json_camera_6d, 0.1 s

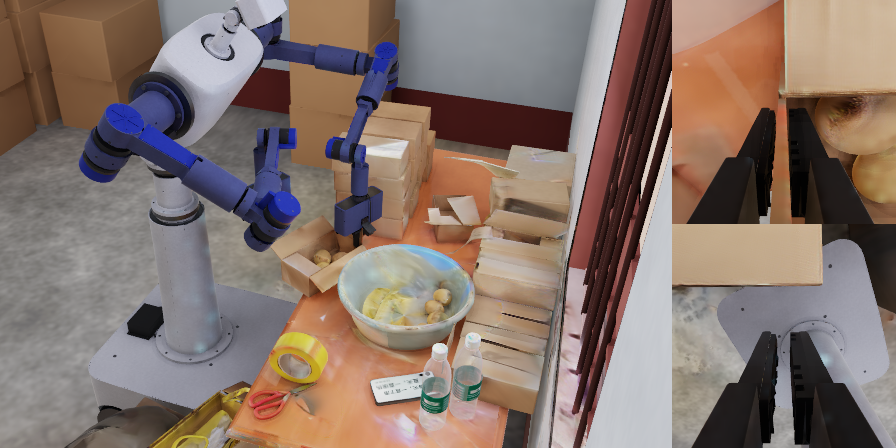R -189 15 2049, 0 83 56, -71 40 -58, 6. L 62 51 2094, -1 82 57, -73 38 -57, 6. Camera 1293, 0 -83 -56
{"right": {"position": [-0.189, 0.015, 2.049], "rotation": [0.702, 0.399, -0.590, -0.712, 0.398, -0.579], "gripper": 0.006}, "left": {"position": [0.062, 0.051, 2.094], "rotation": [0.687, 0.415, -0.597, -0.727, 0.384, -0.570], "gripper": 0.006}}

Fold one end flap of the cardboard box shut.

{"right": {"position": [-0.189, 0.015, 2.049], "rotation": [0.702, 0.399, -0.590, -0.712, 0.398, -0.579], "gripper": 0.005}, "left": {"position": [0.062, 0.051, 2.095], "rotation": [0.687, 0.415, -0.597, -0.727, 0.385, -0.569], "gripper": 0.018}}
